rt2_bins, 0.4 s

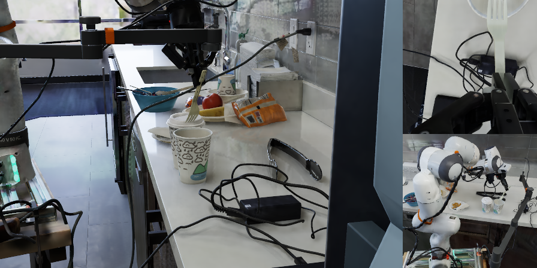R 354 -483 239, 0 -45 -89, 100 1 -1, 9. Camera -111 -1482 424, 41 87 -26, 90 -43 -1

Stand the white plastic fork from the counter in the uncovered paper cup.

0 128 134 92 119 128 127 254
